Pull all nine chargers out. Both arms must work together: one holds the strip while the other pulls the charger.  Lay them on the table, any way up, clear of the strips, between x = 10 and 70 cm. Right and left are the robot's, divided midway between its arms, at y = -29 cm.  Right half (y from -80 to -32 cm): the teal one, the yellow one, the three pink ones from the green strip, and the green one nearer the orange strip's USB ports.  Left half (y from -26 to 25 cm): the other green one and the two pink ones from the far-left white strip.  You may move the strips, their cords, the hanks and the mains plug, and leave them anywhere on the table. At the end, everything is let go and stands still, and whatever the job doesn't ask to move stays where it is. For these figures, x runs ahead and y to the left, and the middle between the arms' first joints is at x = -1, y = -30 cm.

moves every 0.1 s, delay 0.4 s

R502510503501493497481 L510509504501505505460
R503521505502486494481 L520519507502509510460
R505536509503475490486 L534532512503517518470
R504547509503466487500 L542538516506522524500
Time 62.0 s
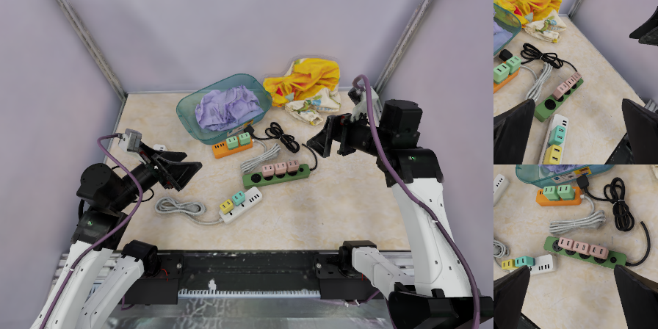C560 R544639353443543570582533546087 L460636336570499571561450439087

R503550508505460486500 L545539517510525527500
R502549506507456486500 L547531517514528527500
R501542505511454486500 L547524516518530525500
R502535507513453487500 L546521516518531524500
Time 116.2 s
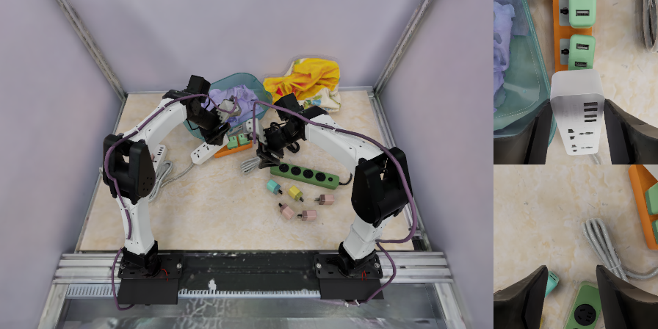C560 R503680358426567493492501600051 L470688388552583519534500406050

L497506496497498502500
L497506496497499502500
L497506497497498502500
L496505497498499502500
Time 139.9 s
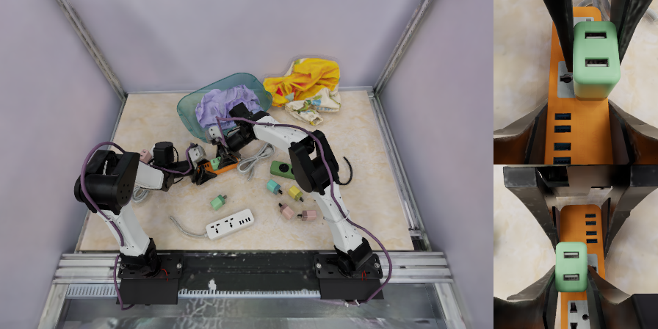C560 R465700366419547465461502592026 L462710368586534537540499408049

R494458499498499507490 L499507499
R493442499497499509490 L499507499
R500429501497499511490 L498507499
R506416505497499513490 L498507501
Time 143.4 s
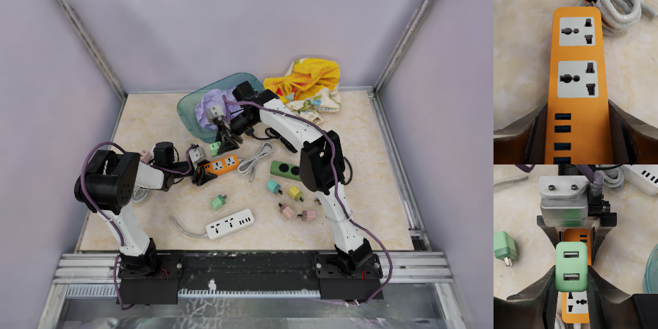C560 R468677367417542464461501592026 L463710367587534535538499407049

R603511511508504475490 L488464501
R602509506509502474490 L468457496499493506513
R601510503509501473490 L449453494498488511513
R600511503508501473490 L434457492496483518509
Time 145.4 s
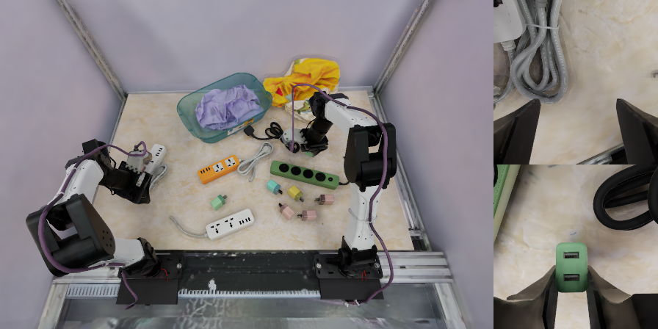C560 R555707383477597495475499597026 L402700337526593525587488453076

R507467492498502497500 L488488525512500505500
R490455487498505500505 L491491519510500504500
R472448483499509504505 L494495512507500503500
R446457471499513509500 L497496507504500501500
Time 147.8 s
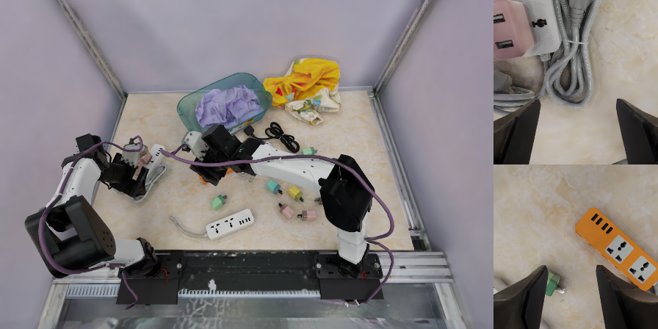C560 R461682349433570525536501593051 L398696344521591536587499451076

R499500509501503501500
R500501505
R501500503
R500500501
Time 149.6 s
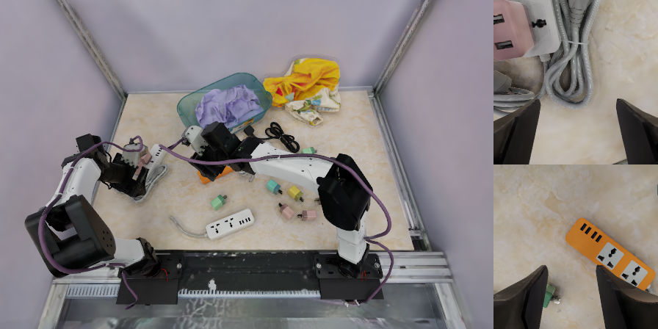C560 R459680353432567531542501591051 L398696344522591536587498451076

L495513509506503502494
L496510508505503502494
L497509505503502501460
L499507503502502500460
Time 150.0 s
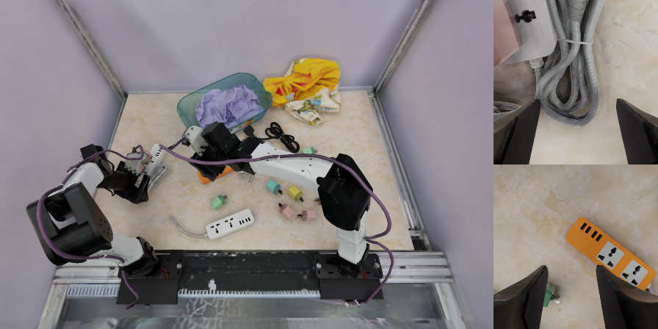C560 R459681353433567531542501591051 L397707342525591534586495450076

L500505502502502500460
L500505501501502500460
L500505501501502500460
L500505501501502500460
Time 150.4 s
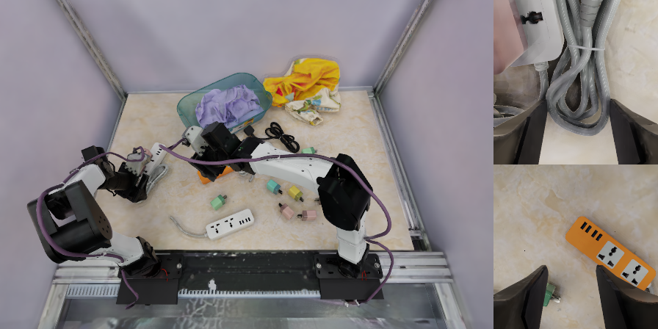C560 R459681353433568530542501591051 L396709344524590537586498449060

L502495500501500500490
L504485499501499500490
L511473500501497500490
L517462501501495500490
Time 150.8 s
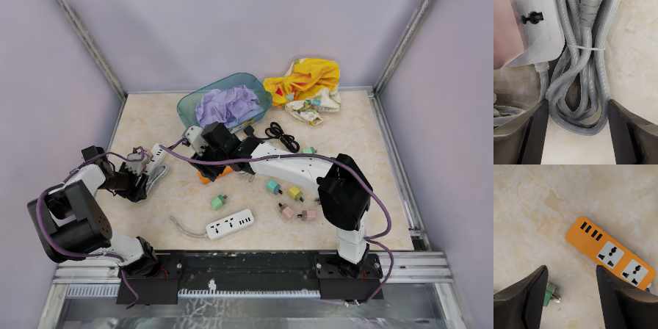C560 R459681353433568530542501591051 L396709344524590537586498449057

L517459504502494501490
L513461507502493502490
L505474504501493502490
L501484501500494502490
L497488501500495503490
L496487503501497504490
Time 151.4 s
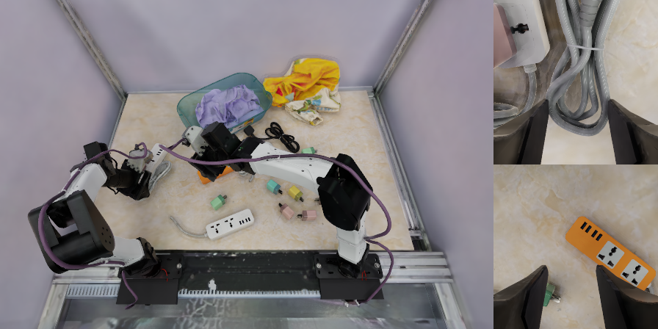C560 R459681353433568530542501591051 L401704344525589537586497450057

L495487504502497504490
L495487504503498504490
L495487505503498503490
L497490505503499502490
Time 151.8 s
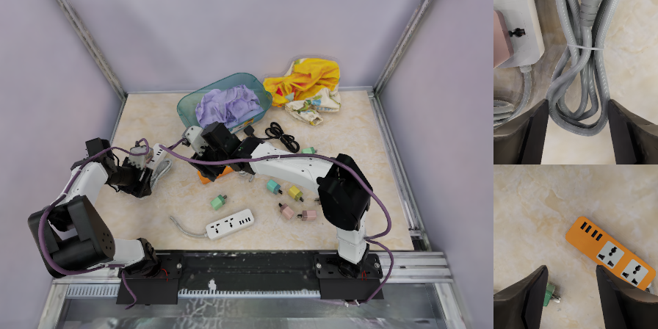C560 R459681353433568530542501591051 L403701344525590537588495453057

L498495503
hold
hold
hold
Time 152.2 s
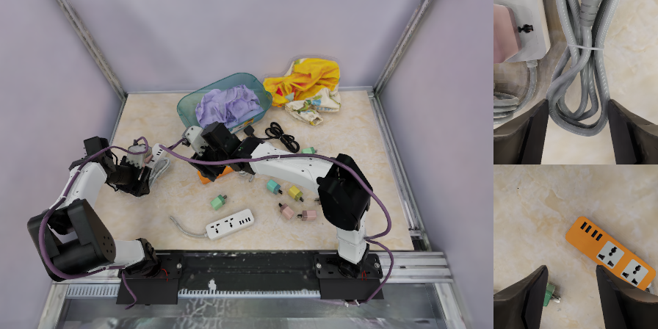C560 R459681353433568530542501591051 L402698345522590539589498455057

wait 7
L509500509502495499490
L517499518503490499490
L529497538507479498490
L536496554509469498490
L532497571510460498490
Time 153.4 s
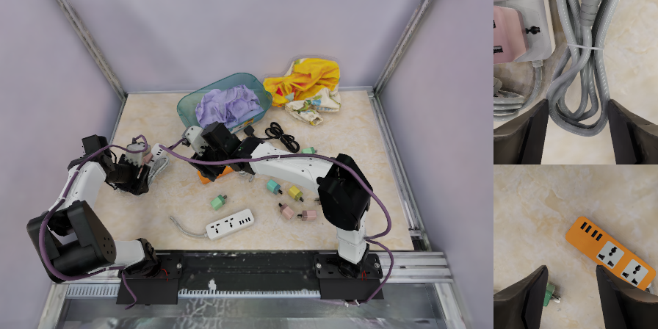C560 R459681353433568530542501591051 L402697345521589539590499455057

L524499583509454498490
L507497595509452499490
L495494602510452501490
L484496601509460502490
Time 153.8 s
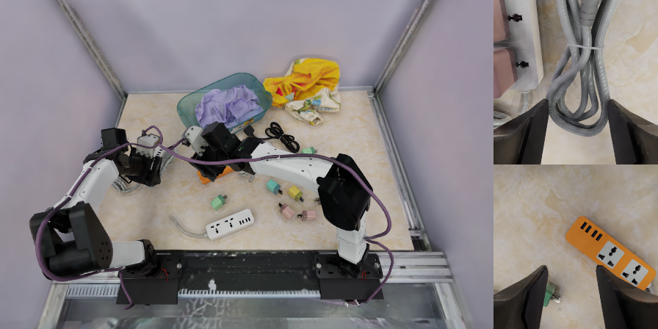C560 R459681353433568530542501591051 L413696354517588545594499466057

L478501596506467502490
L476512577501478502490
L475522558497485501490
L477528532494490501490
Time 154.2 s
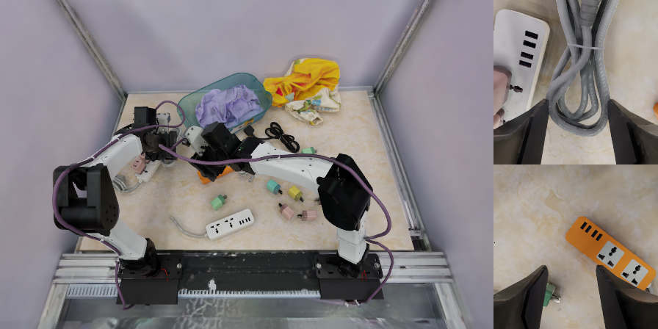C560 R459681353433568530542501591051 L420698379501587549600498501057

L480531515492493501490
L486524505494495501490
L490516503497496502490
L491509503499497502490
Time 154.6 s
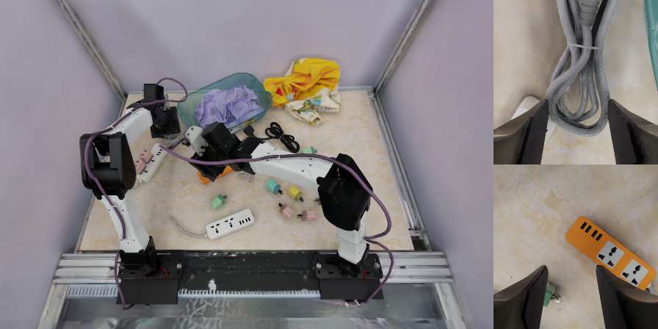C560 R459681353433568530542501591051 L417703404492586550598498520057

L491510502500497502490
L491509502500497502520
L491507502500497502520
L491501502500497502519
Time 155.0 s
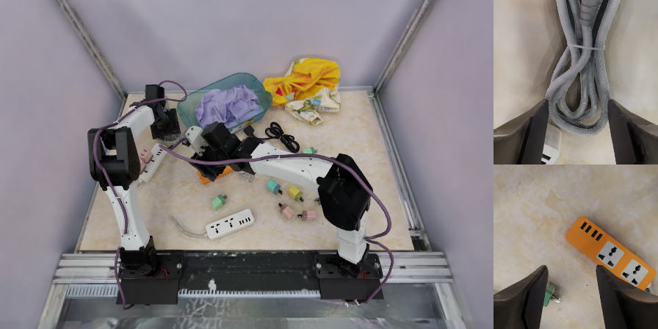C560 R459681353433568530542501591051 L415709406491589544597499523057

L491495501499497502500
L491481499498499501500
L491467497497501501500
L488463486491509502500
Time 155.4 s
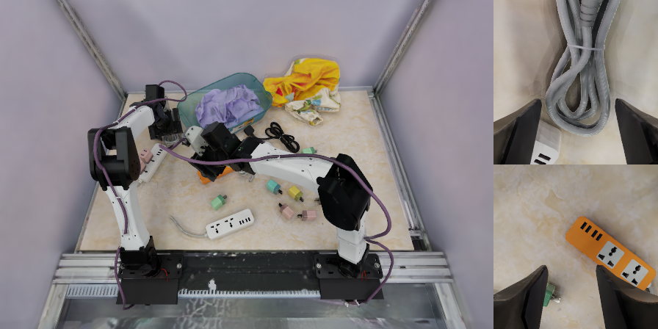C560 R459681353433568530542501591051 L415709406491589544597498523075

L484465473485517502500
L480477459479526503500
L477489450474532503500
L479503447471535503492
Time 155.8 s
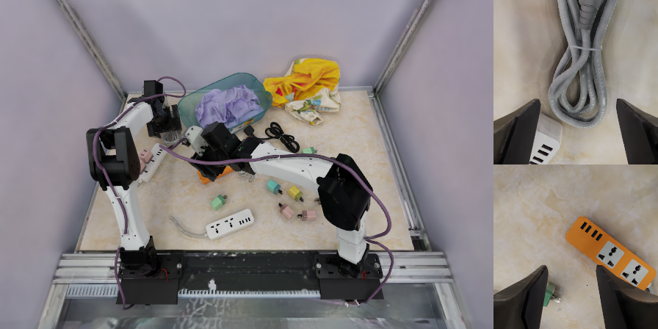C560 R459681353433568530542501591051 L415705407491589544597499523076

L482512449471537502492
L487521459474532502494
L491526465477527501500
L493519476484518500500
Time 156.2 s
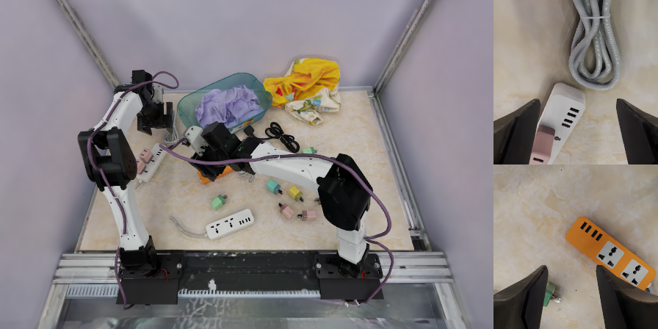C560 R459681353433568530542501591051 L409695400497595532600502502075

L494511485490511500500
L495505491494506500500
L495503494496503500500
L496504494496502500500
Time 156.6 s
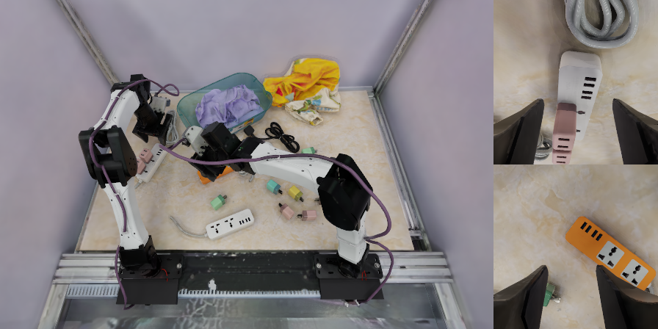C560 R459681353433568530542501591051 L406698391501599512597502474068

L496505494496502500500
L496505495496501500500
L497505496
L498503498
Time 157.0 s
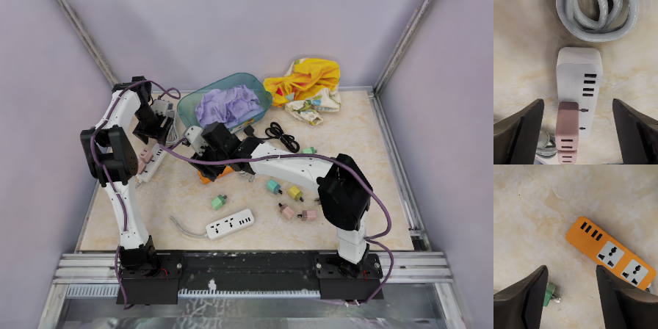C560 R459681353433568530542501591051 L406699389502600509595501468068

hold
hold
hold
hold
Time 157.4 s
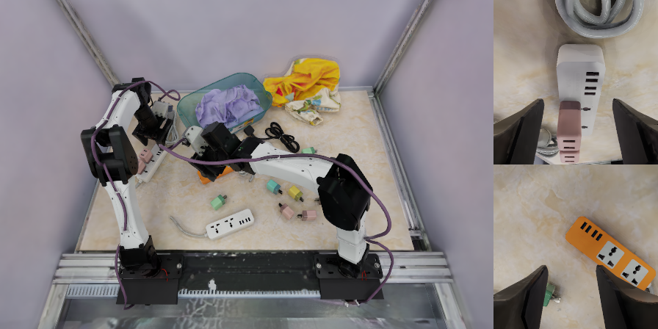C560 R459681353433568530542501591051 L405700388502600506594500467068

hold
L500510499499501500500
L500520498498501501500
L500532497496502501500
L501543494495503502500
L500540495495503502492
L500532496496503503492
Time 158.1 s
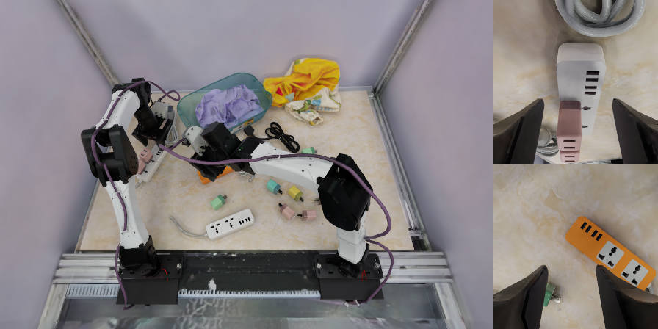C560 R459681353433568530542501591051 L405701388502600505594500467068

L500519500499502503491
L500514500500502503500
L500510499500501502460
L500509498499501502460
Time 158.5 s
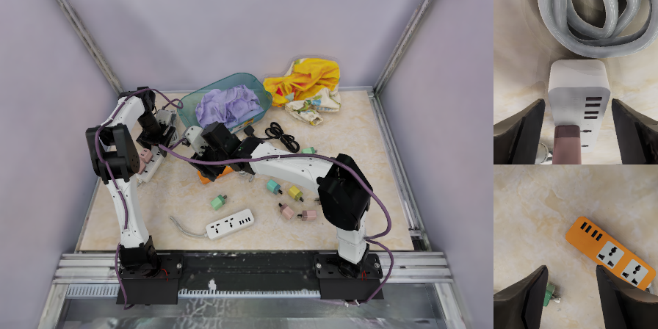C560 R459681353433568530542501591051 L405710386503600499594497466064

L500507497499501502460
L501507497499501502460
L501507498499501502460
L502503496499497502490
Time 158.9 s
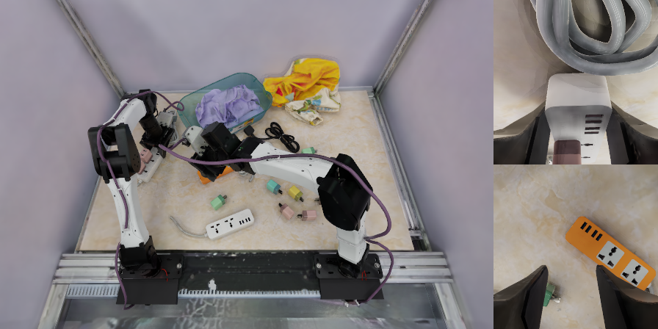C560 R459681353433568530542501591051 L405713387502600500594498465049

L501499495498492502490
L502492491498481502490
L503485489498471502490
L507482484499461501490
L510478478499455501490
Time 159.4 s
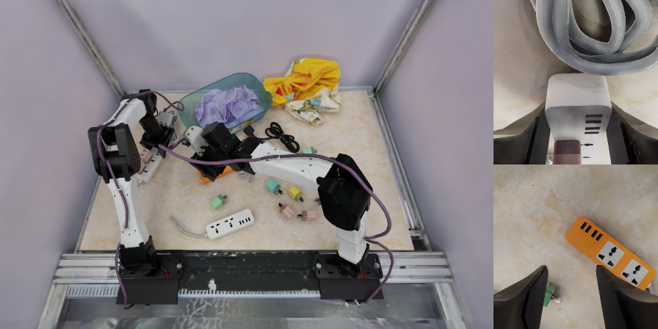C560 R459681353433568530542501591051 L405713387502600500594498465049

L513479469499451501490
L515480466500448501490
R487504498501502502500 L514482471502446501490
R474507495502503504500 L512485478504446502490
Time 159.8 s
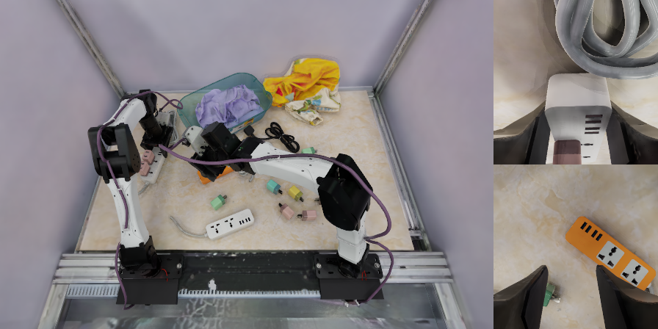C560 R459681353433568530542501591051 L407713385501600499599499486049

R455515497504505507500 L508489490505446503490
R439522497504506509500 L504492496505446503490
R443520503504507509500 L501494501505450502490
R453512511504507509500 L499497502504453502490
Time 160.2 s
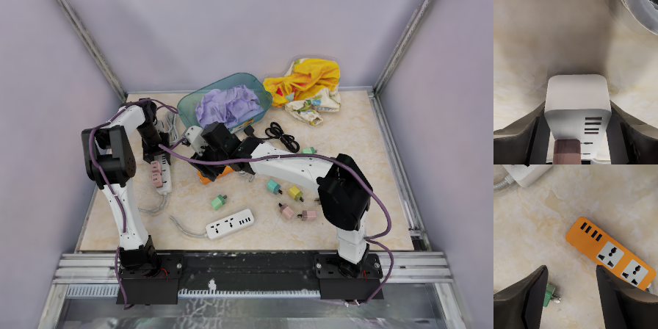C560 R459681353433567531543501590051 L411713374501600494596500529049

R472498513504506508500 L498498504504462502490
R482489513504505507500 L497499504503469502490
R489487508503504506500 L496499504503479502490
R492490505502503504500 L495499503502486502490
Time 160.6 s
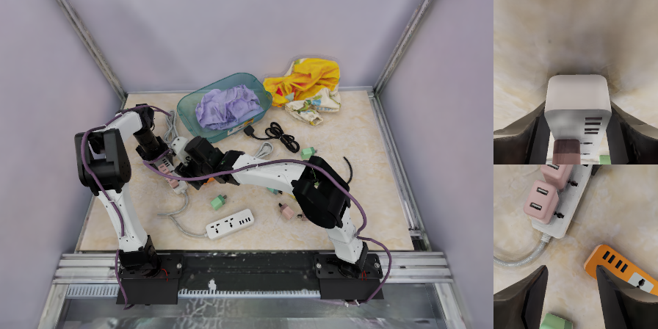C560 R445690350431564534544500590051 L414713370502600496574502568049

R493493503501502503500 L494499502502490502490
R494494502501502503500 L494499502502492502490
R494495502 L493499502502493503490
R495498500 L493499502502494503490
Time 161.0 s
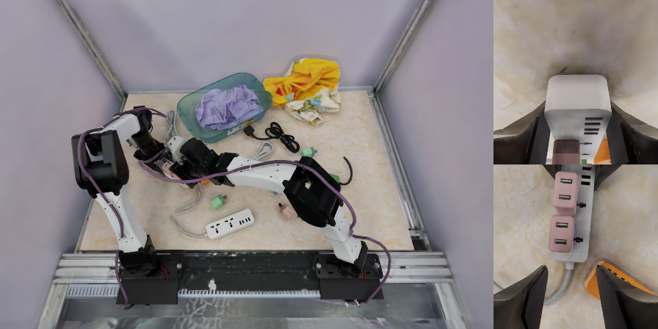C560 R441690353430560538548500588051 L415713370503600497555501583049

R497500499 L493499502502495502490
R498501498 L494499502501497502490
R499503498 L494499502501498503490
R500503498 L495498502
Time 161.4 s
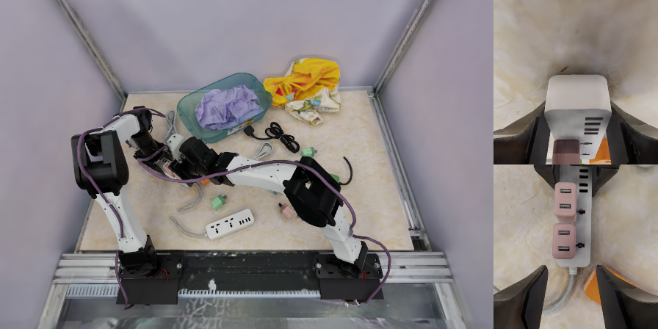C560 R440688354429558540549500587051 L415713370503600497552501585049

R500502499 L496499501
L496499501
L496499501
L496499501
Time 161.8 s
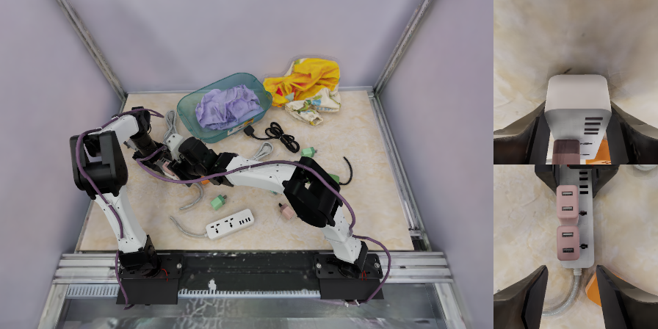C560 R439688354429558540550500587051 L414713370503600498549501587049

L496499501
L497499501
L497499501
L498499501
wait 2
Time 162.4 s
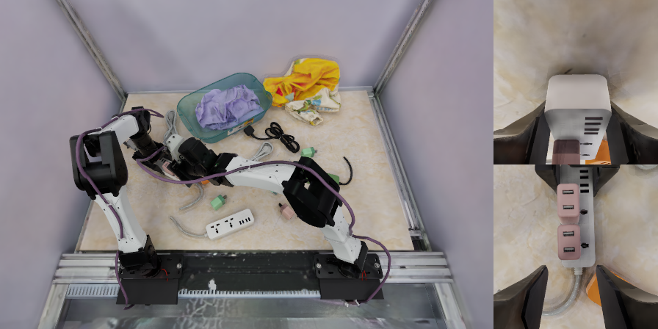C560 R439689354429558540549500587051 L414713370502600498548501588049

hold
hold
R492509503500498499500 L500500500
R483518506500497499500 L500500500500500500490
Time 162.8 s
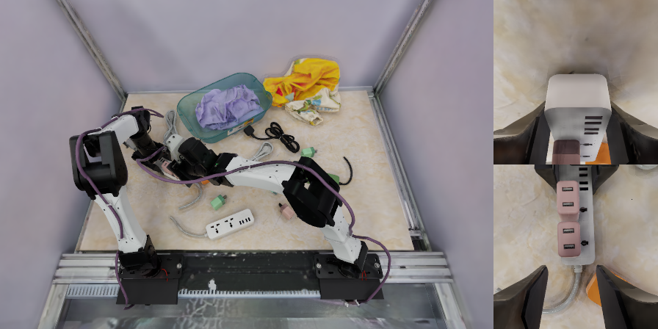C560 R439689354429558540549500587051 L413713371500600498548502588049

R477530509500497499500
R478541508499497499500
R483536506499497499494
R484523506500497500494
R487507505501498502487 L498507498498500502490
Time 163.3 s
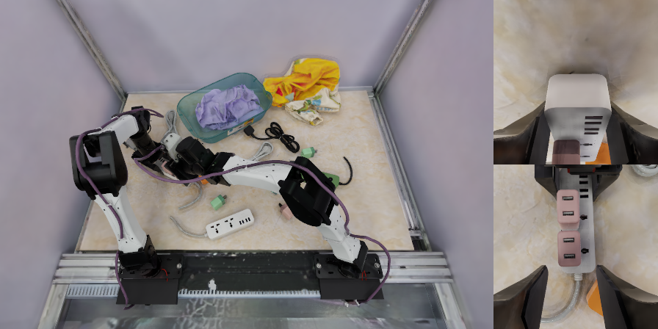C560 R436690356428557540549500587051 L413713371500600498548502588049

R491500503502498503491 L497513496496500504490
R498503500501498501460 L497513496496500504490
R499504499501498501463 L497513496496500504490
R500505499500498500474 L497513496496500504490
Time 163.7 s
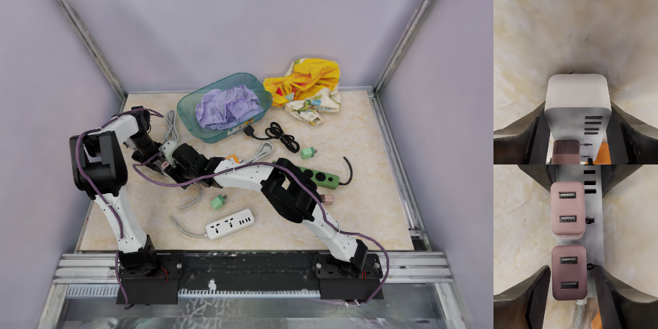C560 R431702358430560539549501587044 L413713371500600498548502588049

R501505499500498500475 L497513496496500504490
R501505499500498500475 L497513496496500504490
R499491500502498502490 L497513496496500503490
R498478502503499504490 L497513496496500503490
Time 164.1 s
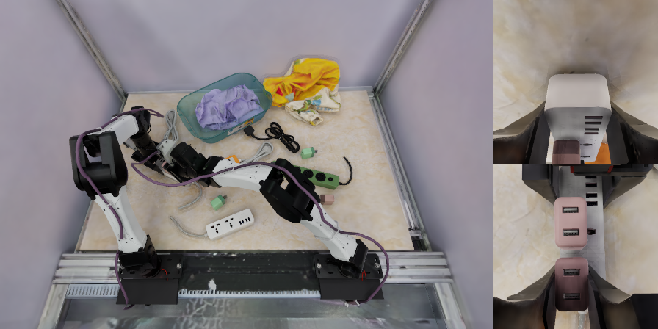C560 R429701358429558539548501588026 L413713371500600498548502588049

R496463503504499506490 L497513496496500503490
R494449503505499508490 L497513496496500503490
R493435505506499510490 L497513496496500503490
R491421505507499512490 L497513496496500504490
R489408506508499514490 L497513496496500503490
R488395507509499515490 L497513496496500503490
R488396507510499516490 L496513497497500504490
R488399507510499517490 L495513498497500503490
R494404504507499512490 L497508500499500501490
R501405500505499507490 L499501502502500499490
R501407501505499507490 L498502503
